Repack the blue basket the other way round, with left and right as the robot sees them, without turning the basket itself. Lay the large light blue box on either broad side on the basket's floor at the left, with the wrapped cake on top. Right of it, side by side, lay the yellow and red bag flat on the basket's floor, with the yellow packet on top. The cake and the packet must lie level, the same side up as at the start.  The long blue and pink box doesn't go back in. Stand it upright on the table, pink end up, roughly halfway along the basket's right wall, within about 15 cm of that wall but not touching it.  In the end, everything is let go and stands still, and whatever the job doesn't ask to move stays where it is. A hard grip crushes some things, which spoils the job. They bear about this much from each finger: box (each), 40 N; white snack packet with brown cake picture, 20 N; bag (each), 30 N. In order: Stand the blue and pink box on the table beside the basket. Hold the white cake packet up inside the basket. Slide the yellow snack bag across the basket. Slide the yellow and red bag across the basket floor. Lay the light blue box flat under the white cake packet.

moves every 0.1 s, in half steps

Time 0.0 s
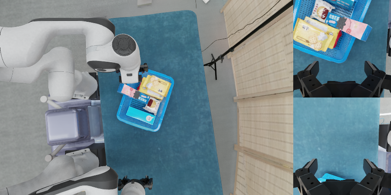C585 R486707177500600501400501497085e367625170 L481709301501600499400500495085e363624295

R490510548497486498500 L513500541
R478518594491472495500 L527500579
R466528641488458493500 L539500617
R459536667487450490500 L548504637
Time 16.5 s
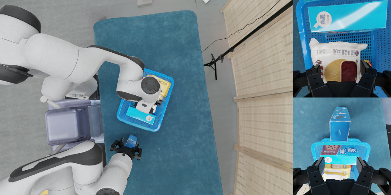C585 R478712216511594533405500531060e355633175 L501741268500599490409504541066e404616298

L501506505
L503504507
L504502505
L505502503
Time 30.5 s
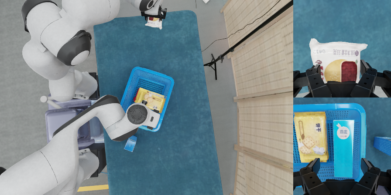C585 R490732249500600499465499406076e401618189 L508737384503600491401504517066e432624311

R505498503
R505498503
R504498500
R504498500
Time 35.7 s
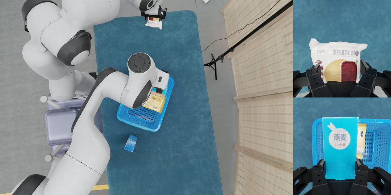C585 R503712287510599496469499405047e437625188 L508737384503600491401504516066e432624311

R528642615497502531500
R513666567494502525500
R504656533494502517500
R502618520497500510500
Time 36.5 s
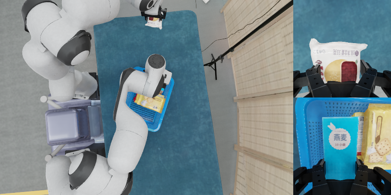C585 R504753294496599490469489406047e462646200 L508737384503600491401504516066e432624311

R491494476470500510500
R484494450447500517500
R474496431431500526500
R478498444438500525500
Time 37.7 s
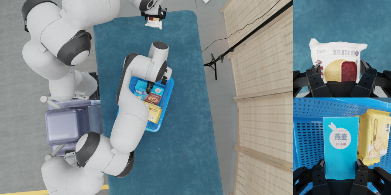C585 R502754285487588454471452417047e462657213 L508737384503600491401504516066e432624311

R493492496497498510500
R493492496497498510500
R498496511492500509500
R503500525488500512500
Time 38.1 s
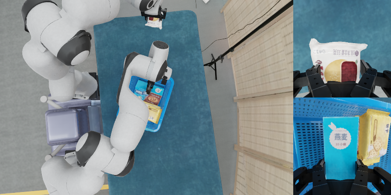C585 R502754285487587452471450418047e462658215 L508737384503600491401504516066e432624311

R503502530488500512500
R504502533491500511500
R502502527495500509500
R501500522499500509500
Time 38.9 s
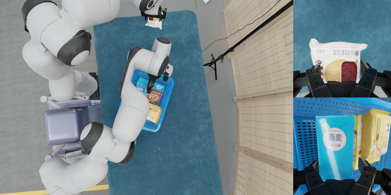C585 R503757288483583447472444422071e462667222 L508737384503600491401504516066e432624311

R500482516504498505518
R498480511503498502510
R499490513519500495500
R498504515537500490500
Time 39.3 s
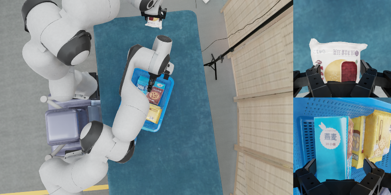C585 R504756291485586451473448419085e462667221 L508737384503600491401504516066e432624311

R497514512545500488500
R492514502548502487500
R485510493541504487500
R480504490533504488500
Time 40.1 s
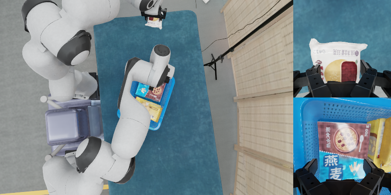C585 R507755296493597476471475408085e463654209 L508737384503600491401504516066e432624311

R477492488505506499500
R476500485504506500500
R476516478510506499500
R473530474514506497500
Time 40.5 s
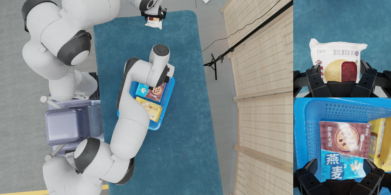C585 R507755297494597478471477407085e463653208 L508737384503600491401504516066e432624311

R472534469515506498500
R471534463514504497500
R469530462514504497500
R469528462512504496500
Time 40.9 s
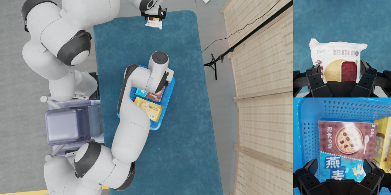C585 R507760295494599485471484406085e464651205 L508737384503600491401504516066e432624311

R469526462509504496500
R469524462508504495500
R471526463508504495500
R472526462508504495500
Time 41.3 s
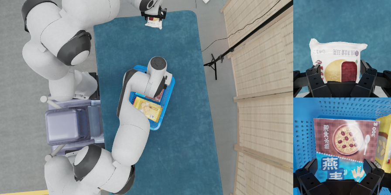C585 R505764294495599489470488405085e464650203 L508737384503600491401504516066e432624311

R475524461506504494500
R476520462506504494500
R480514467503504495500
R481508470501504494500
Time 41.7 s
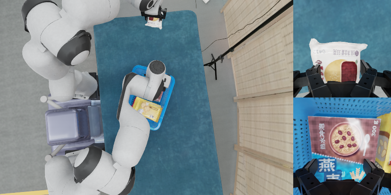C585 R504766292495599491470490405085e464649201 L508737384503600491401504516066e432624311

R478464468504504493500
R472420464507504492500
R468386460510504492500
R462368456510504495500
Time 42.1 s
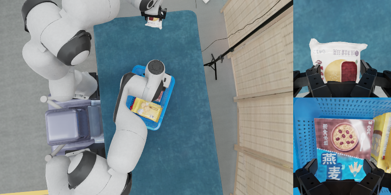C585 R505758293497600494469493405085e462645198 L508737384503600491401504516066e432624311

R457372448509502494500
R455384442508502495500
R458422442
R462458444
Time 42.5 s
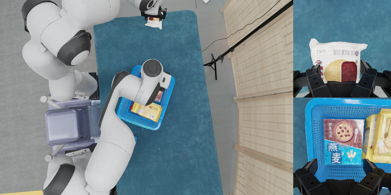C585 R502735292500600501469501405085e450632192 L508737384503600491401504516066e432624311

R467494447
R470516454
R472526457495502504500
R475526461
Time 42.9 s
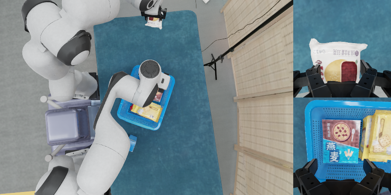C585 R502733290501600501469501405085e447630190 L508737384503600491401504516066e432624311

R475524464
R474522466
R477520469
R480518476
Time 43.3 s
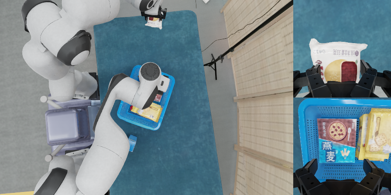C585 R500734287499600500468500405085e446629189 L508737384503600491401504516066e432624311

R483514485
R490510494
R496506500
hold
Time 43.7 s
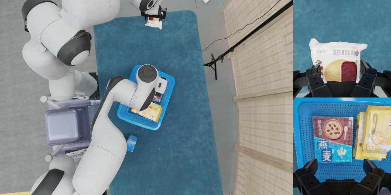C585 R498735285500600499468499405085e445628189 L508737384503600491401504516066e432624311

R502500504
R504500505
R503500502
R502500504
R502500504
R502500504
R502500504
R502500504
R502500504
R502500504
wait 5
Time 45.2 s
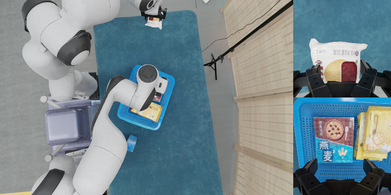C585 R499735286500600500468500405085e445628189 L508737384503600491401504516066e432624311

hold
hold
hold
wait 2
R479456466
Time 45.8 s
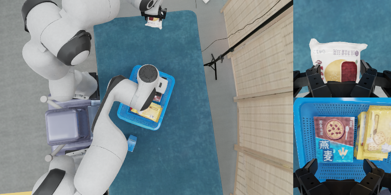C585 R498735286499600500468500405085e444627188 L508737384503600491401504516066e432624311

R460412436
R440378398
R429360366494500491500
R416384334488514486500 L499502452500504500500
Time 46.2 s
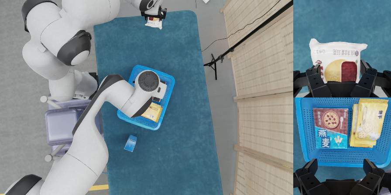C585 R491718280491599506469503405085e425621186 L508738384503600491401504517066e431623311

R409414316484528483500 L498504403500508500500
R405448302484540481500 L496504352498512499500
R407468296487546483500 L494500318498514496500
R406480300490548485500 L488496308496514495500
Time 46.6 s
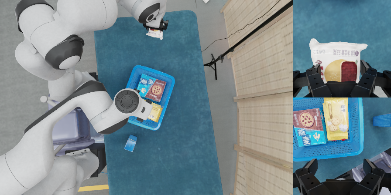C585 R477707258494600502454499411085e387620187 L509739366500600492403502522066e426621308

R407484307494548487500 L482494311497514493500
R427494350496536488500 L476494317497512493500
R449500392497528489500 L475494321497512493500
R471510433498520492500 L476496324498512496500
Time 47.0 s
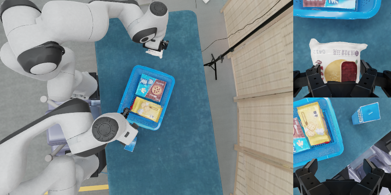C585 R467703240498600501442499419085e364628183 L509739340500600491404503529066e415617304

R487516457499514495500 L478498325498514496500
R495518469499512497500 L478500328498514496500
R497516475498510499500 L479500330498514496500
R499516478498510499500 L479508335498514496500
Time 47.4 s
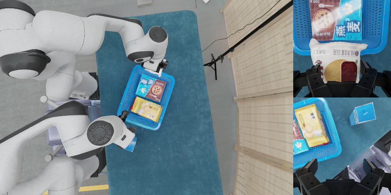C585 R466703238499600500440500420085e360630183 L508739314500600491407503536066e409616302

R499514478498510499500 L478516339499514497500
R500512481498508499500 L477542364498510499500
R501508487 L478568390
R502504492 L478596428
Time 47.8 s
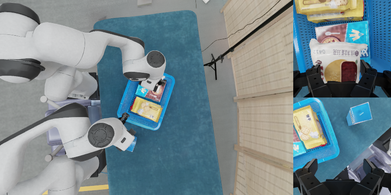C585 R465705235499600500438499422085e359631183 L507744294501600492409504542066e409616299

R504500498 L481618458
R504498500 L484616476
R506498501 L489604484
R506500501 L495580490
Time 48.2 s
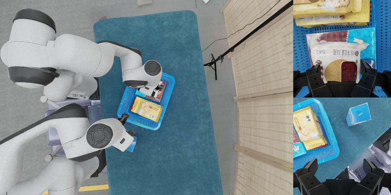C585 R465705235500600500437499422085e358631183 L504759290500600491409504540066e419618296

R506502501 L500560493
R503502502 L500544496
L502534497
L502522497
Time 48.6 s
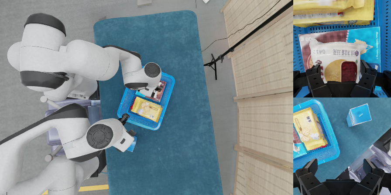C585 R466705235500600500437500423085e358631183 L504765290500600491408504540066e425620294

L503514495
L503510495
L503508495
L503506495497502498519
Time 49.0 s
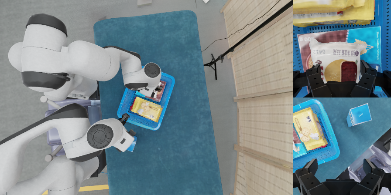C585 R466705235500600500437500423085e358631183 L504766290500600491409504540068e426620293

L503506495497502498519
L501506494498502499516
L500506496500502500507
L499506497
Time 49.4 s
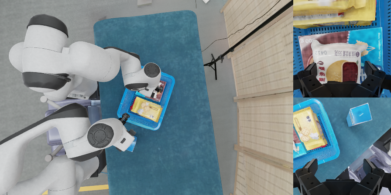C585 R465706235500600500437499422085e359631183 L504767289501600490409505541085e426620293

hold
hold
L502498504
L502498504
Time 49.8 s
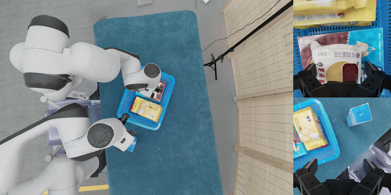C585 R465706235500600500437499422085e359631183 L504767289501600490409505541084e427620293

L501498503
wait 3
L498460499
L498420499
L498392503
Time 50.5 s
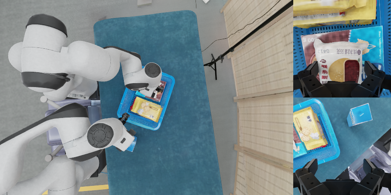C585 R466705235500600500437500422085e359631183 L505765290501600491409505542084e426620293

L494374506
L493358519
L493350535
L494346548
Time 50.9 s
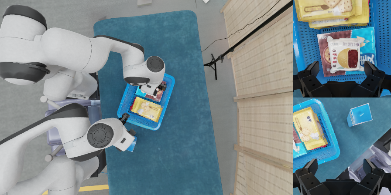C585 R466705235500600500437500422085e359631183 L507748290501599489410506543084e412616298

L495346558503494502500
L491384549503494502500
L487420537505494503500
L483460525504496505500
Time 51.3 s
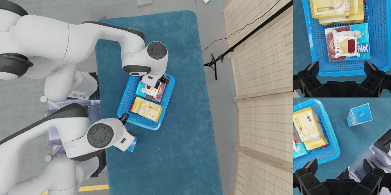C585 R466705235500600500437500422085e359631183 L509728296503599488410508543084e400616302

L482484517506496506500
L482494517506496506500
L483496516506496506500
L483494516506496506500
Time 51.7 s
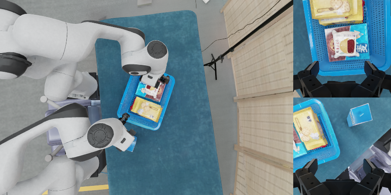C585 R466705235500600500437500422085e359631183 L509728296502599488410507543084e399616302

L483494516506496506500
L489494514505496503500
L492492509
L495492504
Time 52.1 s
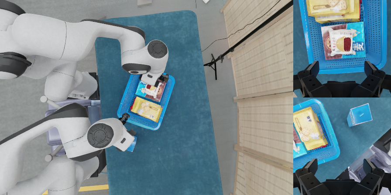C585 R466705235500600500437500422085e359631183 L507728298501600490409505541084e399616302

L496494500
L498498496
hold
L498504499
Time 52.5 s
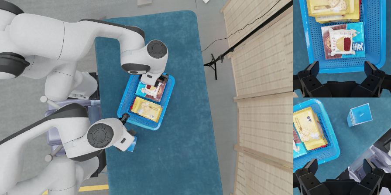C585 R466705235500600500437500422085e359631183 L507727298501600491409505541084e398616302

L498504499
L497504501
L497504501
L497504501
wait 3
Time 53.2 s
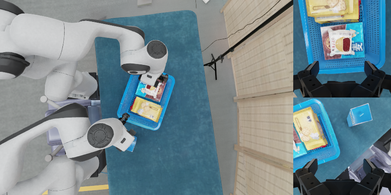C585 R466705235500600500437500422085e359631183 L507727298500600491409504541084e398616302

hold
hold
hold
hold
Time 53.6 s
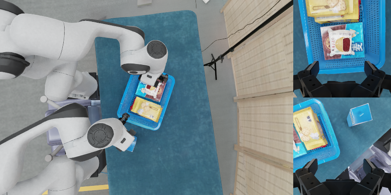C585 R466705235500600500437499422085e359631183 L507727298500600491409504541084e398616302

hold
hold
hold
hold
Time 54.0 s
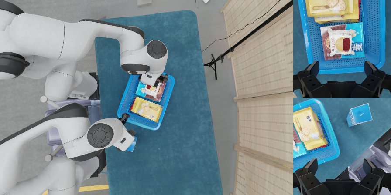C585 R466705235500600500437499422085e359631183 L507727298500600491409504541084e398616302

hold
hold
hold
hold
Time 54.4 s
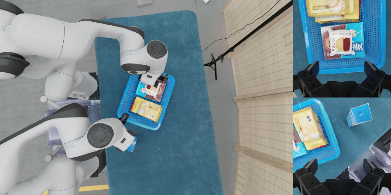C585 R466705235500600500437499422085e359631183 L507727298501600491409504541084e398616302

done
